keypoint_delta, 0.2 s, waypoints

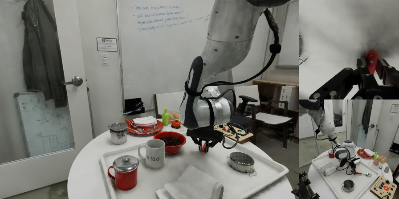R 256 425 667, 11 97 20, -89 0 45, 17. Camera 446, 0 25 97, 100 1 0

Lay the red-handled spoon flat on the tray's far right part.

R500499499484500506513499491
